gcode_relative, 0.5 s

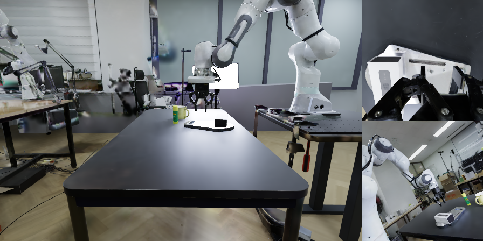R 588 58 114, 2 1 -100, 97 -23 2, 47. Camera 670 1098 289, 3 -97 -22, -100 -3 -1

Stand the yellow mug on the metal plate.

G91 G1 X32.2 Y-50.3 Z20.0 A0.1 B-0.2 C12.9 S48.0
